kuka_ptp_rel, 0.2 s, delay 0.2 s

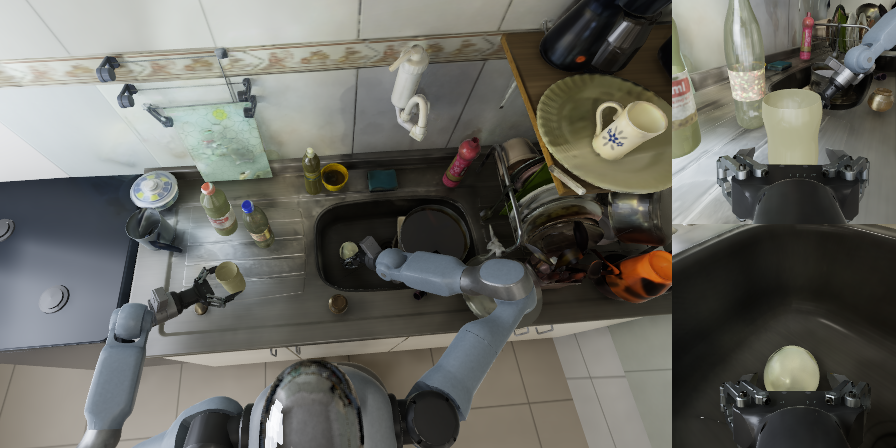R joints -152 -45 83 97 93 -11 13, 541 -111 12, 47 39 -79, 65 -76 0, 93. L joints 94 -28 -58 -107 -44 12 58, 402 270 206, 47 -78 -42, -86 -52 0, 97. Camera 70 -37 1266, 43 -2 -90, -7 -100 -1

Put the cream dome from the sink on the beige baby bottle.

R: PTP_REL {A1 0.01, A2 -0.05, A3 -0.03, A4 -0.01, A5 0.06, A6 0.05, A7 -0.02}
R: GRIP(93.0)
L: PTP_REL {A1 -0.16, A2 0.06, A3 0.22, A4 -0.01, A5 -0.02, A6 -0.02, A7 -0.08}
L: GRIP(98.3)
